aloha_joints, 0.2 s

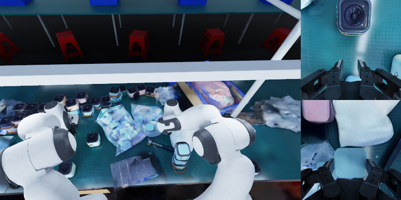R joints 11 18 5 -130 -5 148 66, 516 -163 88, 0 -2 -100, -100 2 0, 62. L joints 13 11 12 -131 -5 141 65, 479 517 137, -1 -2 -100, -99 -15 1, 30. Camera -61 11 1114, 65 -4 -76, -5 -100 1
[0.220, 0.192, 0.210, -2.289, -0.082, 2.461, 1.127, 0.35, 0.184, 0.313, 0.081, -2.276, -0.092, 2.582, 1.147, 0.73]

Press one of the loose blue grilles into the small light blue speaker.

[0.171, 0.176, 0.187, -2.304, -0.050, 2.477, 1.041, 0.35, 0.161, 0.310, 0.100, -2.275, -0.053, 2.580, 1.092, 0.47]
